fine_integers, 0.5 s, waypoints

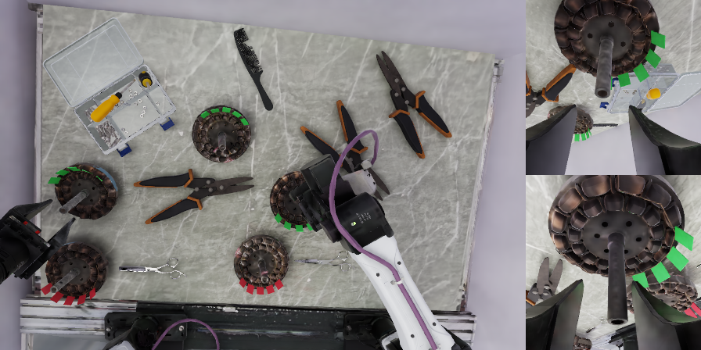R 345 -54 104, -1 1 -100, -81 -58 1, 46. L 313 445 157, 21 -4 -98, 69 72 12, 50. Camera 477 96 804, -10 -8 -99, 5 -100 8
34476,-5408,10384,-27962,14314,241,4609,31331,44452,15721,11029,27103,622,5020

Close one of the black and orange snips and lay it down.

33490,-8096,15846,-28491,12708,-15,4706,31353,44465,15725,11037,27116,658,5048
